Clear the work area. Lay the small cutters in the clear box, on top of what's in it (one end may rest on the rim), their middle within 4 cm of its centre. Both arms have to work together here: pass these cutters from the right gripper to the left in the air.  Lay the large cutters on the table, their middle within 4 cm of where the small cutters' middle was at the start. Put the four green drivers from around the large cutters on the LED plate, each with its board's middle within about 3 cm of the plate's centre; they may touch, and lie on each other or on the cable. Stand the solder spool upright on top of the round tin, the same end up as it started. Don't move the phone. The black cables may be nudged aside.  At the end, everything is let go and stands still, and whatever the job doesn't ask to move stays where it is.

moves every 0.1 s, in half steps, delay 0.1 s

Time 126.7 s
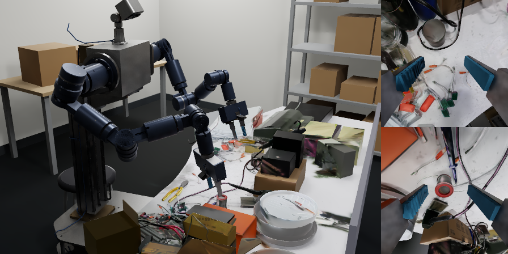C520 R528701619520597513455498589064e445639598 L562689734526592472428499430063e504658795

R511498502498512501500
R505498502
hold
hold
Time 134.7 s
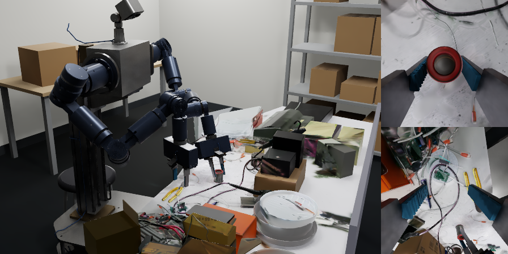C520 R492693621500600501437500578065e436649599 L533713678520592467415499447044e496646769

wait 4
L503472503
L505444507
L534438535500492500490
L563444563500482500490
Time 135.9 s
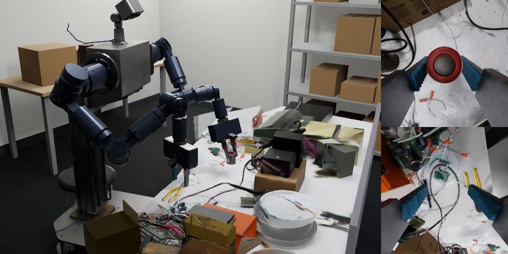C520 R492693621500600501437500578065e436649599 L551697697525592471425499433044e505646779

L600474590502482499490
L602480584500486500490
L596488567499492498490
L590496555
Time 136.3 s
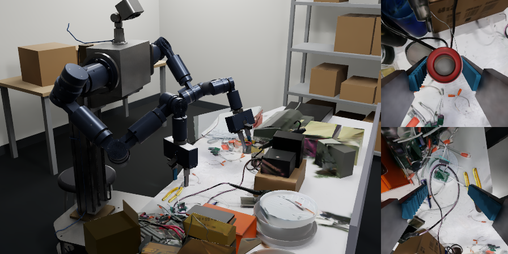C520 R492693621500600501437500578065e436649599 L572693715528592474434499425044e514644789

L563510535
L540524522
L518532508
L507536502
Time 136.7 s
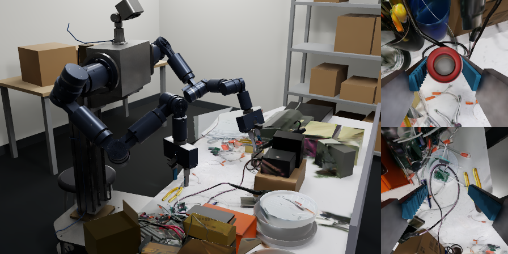C520 R492693621500600501437500578065e436649599 L583696721529592474435499424044e518641793

L500520500500500500521
L498506501500500500521
L500500500500500500515
hold
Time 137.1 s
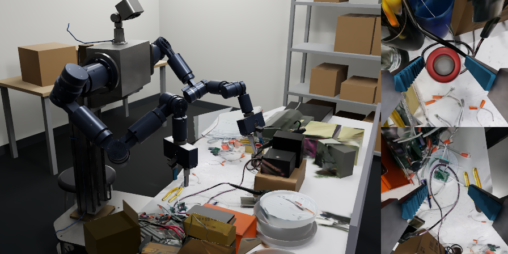C520 R492693621500600501437500578065e436649599 L584699722529592474435499424065e518641793

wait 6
L492476507
L484452514
L468440529500500500504
L452436538
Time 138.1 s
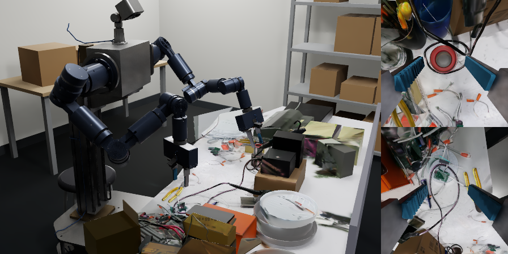C520 R492693621500600501437500578065e436649599 L581692724529592474435500424066e518642795

L438454548501500502510
L431470550501500502508
L446484540500500500506
L464488530
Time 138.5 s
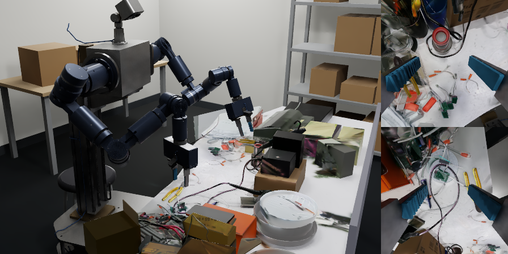C520 R492693621500600501437500578065e436649599 L569682733529592474434499424078e516648802

L482496515
L495500504
hold
hold
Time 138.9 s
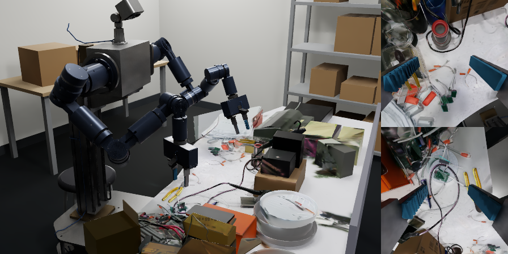C520 R492693621500600501437500578065e436649599 L565681735529592473434499425080e515650804

hold
hold
hold
hold
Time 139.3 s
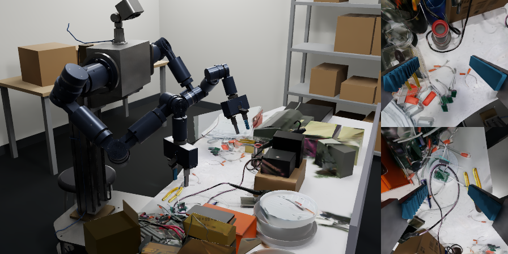C520 R492693621500600501437500578065e436649599 L565681735529592473434499425080e515650804

hold
hold
hold
hold
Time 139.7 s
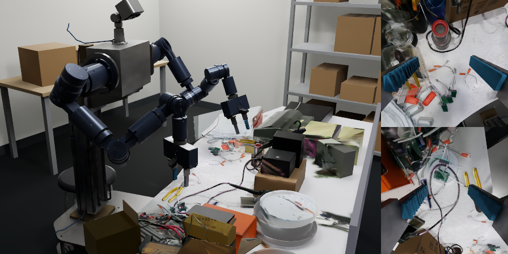C520 R492693621500600501437500578065e436649599 L565681735529592473434499425080e515650804

hold
hold
hold
hold
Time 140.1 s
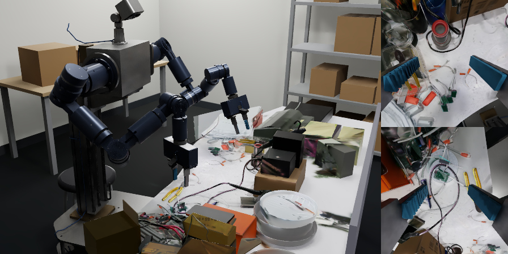C520 R492693621500600501437500578065e436649599 L565681735529592473434499425080e515650804

done
